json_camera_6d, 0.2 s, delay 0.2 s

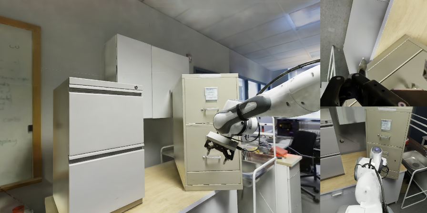R 302 289 848, -15 92 36, -79 -33 52, 83. Camera 531, -2 -100 3
{"arm": {"position": [0.302, 0.289, 0.848], "rotation": [-0.596, 0.201, -0.777, -0.788, -0.331, 0.519], "gripper": 0.083}}

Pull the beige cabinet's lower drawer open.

{"arm": {"position": [0.343, 0.271, 0.926], "rotation": [-0.937, 0.042, -0.347, -0.319, -0.507, 0.801], "gripper": 0.083}}
